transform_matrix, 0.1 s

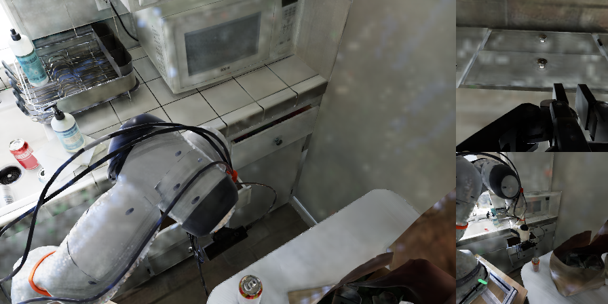R 430 -54 -193, 17 23 -96, -82 58 0, 16. Camera -29 -332 880, 58 24 -78, 39 -92 0
matrix: -0.552 -0.817 0.165 0.430 -0.785 0.576 0.227 -0.054 -0.281 -0.004 -0.960 -0.193; gripper: 0.016

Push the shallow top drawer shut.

matrix: -0.550 -0.808 0.212 0.468 -0.751 0.589 0.299 -0.012 -0.366 0.005 -0.930 -0.197; gripper: 0.015
